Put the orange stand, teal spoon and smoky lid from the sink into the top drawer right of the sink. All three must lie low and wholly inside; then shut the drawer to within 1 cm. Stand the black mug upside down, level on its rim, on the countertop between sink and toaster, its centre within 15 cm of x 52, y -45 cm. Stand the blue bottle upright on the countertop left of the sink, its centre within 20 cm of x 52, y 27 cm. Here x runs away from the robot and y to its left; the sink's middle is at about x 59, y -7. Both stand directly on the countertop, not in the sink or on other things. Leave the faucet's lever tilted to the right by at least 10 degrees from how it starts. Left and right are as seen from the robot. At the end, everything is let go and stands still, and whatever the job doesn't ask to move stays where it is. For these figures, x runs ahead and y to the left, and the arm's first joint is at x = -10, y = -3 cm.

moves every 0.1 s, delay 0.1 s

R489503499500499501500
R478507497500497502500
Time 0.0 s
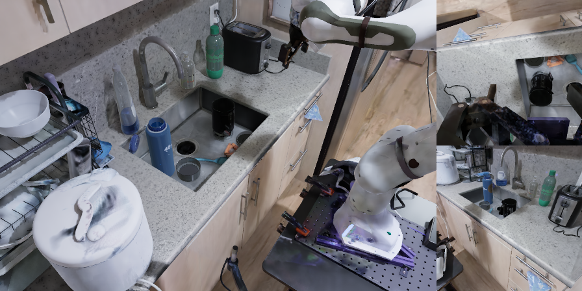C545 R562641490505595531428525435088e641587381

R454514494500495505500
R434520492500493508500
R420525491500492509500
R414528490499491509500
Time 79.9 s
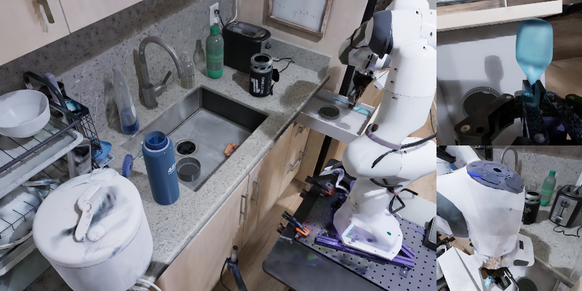C545 R647725534495600493431492428010e622593444

R490572511499498504490
R487569510500498504490
R488564510500498504490
R492549509501499503490
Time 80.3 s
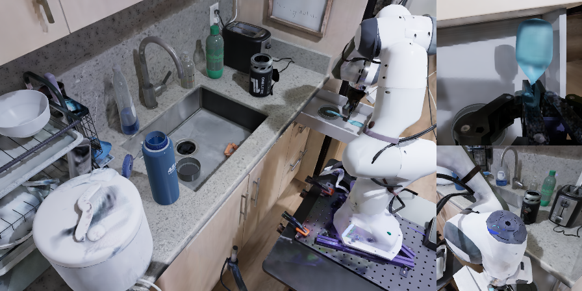C545 R646747536494599490431489428010e622604458

R494536507501499504490
R496524506502499504490
R496518505502499504490
R497510503502499504490
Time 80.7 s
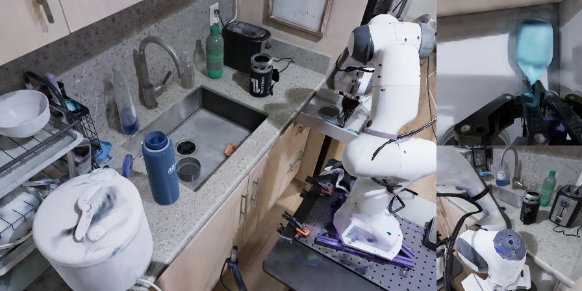C545 R645759537495599490431489428010e622611465

R496506502501499504490
R496502502501499504490
R495502501501499504490
R495502500501499504490
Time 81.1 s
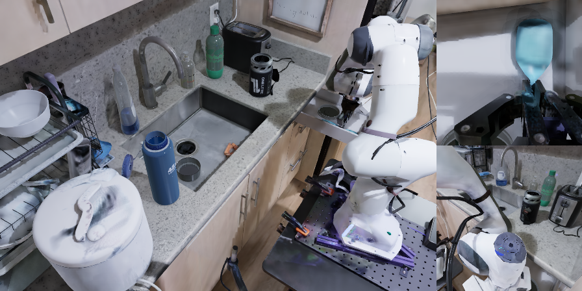C545 R645761538495599490432489428010e622612466

R495501500501499504490
R497501500501500504490
hold
hold
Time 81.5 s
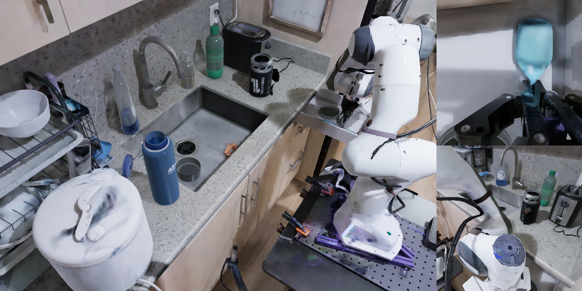C545 R645761538492599491432488428010e623612466

hold
R498499500
R498499500
hold
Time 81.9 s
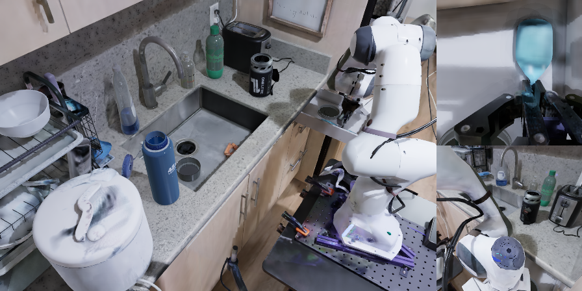C545 R644761538491599491432487428010e624612466

hold
hold
hold
R500499499500500499515
R500499499500500499515
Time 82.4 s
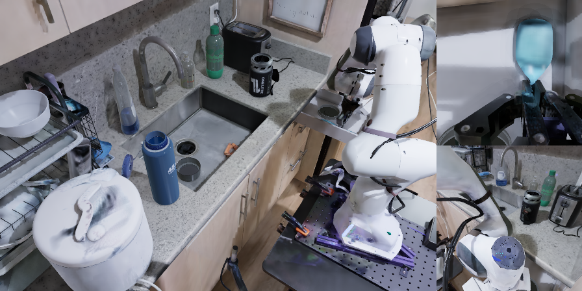C545 R644761538491599491432487427010e624612466

R500499499500500499515
R500499499500500499506
R500487499
R501475499
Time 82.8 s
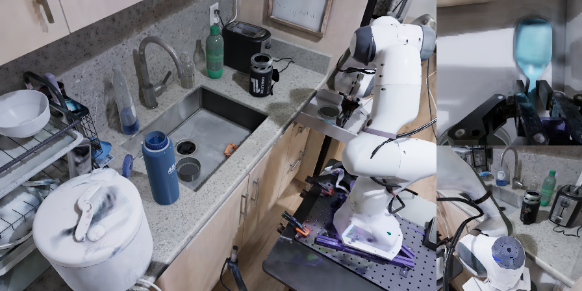C545 R644761538491599491432487427025e624612465

R501451499
R500430496
R495413491
R491404486
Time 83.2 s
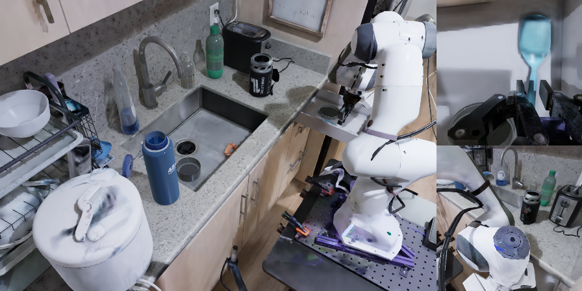C545 R645754541492599493433489427025e623609463

R471413477497501499540
R453426471496502497540
R433452465495502496540
R421473463495503495540
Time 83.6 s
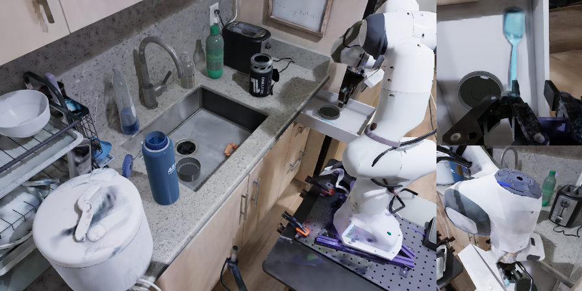C545 R637726541492599493432490427042e620596448

R417488462495503494540
R418494462495503493532
R421495465496503493522
R423494468496503493513
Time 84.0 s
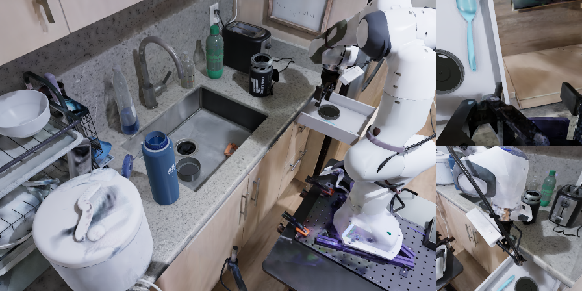C545 R610721533496599490430490429080e613591440

R424493470497503493500
R425493471497504493500
R426493472496504492500
R426493474496504492500
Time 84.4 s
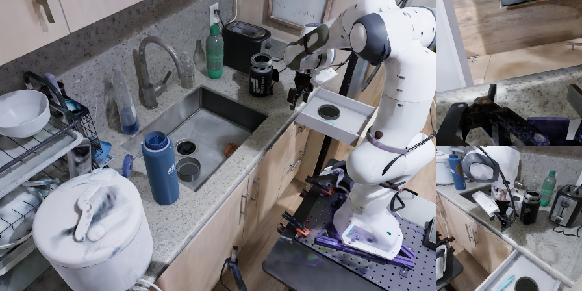C545 R583721526500599488428492431088e607590437

R426494479496503492500
R425496485497503492500
R424500489497503491500
R423504492496503491500
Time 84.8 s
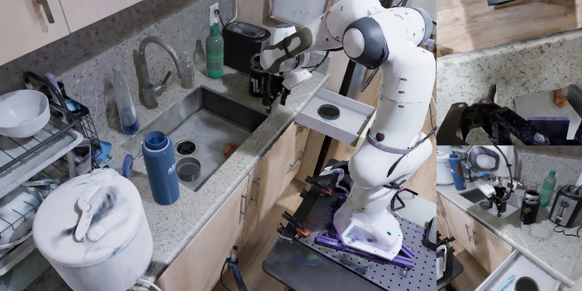C545 R558718518504599486426493433088e600591436

R422507495496503491500
R421509497496503491500
R422514498497504491500
R422519499497504490500
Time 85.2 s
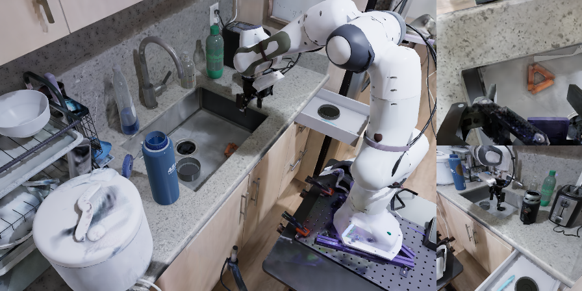C545 R532719514508598483425495435088e590596440

R441541498498503491500
R459562498498502492500
R484579498498502493500
R500586500499502495500
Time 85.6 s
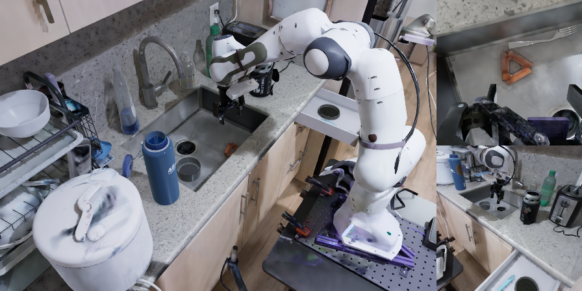C545 R513729509513597480423497436088e579607446

R506573503501501497500
R506557504
R505532505
R504513507
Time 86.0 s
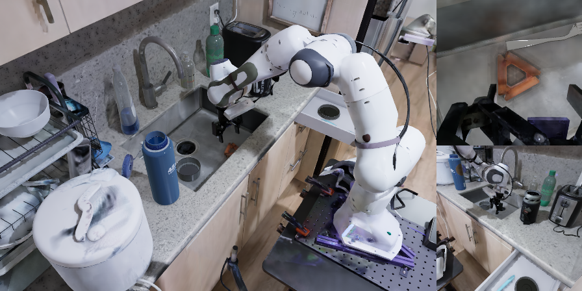C545 R513751507515597479423498436088e573616451

R503502507
R502498508
R503499507
R504499506
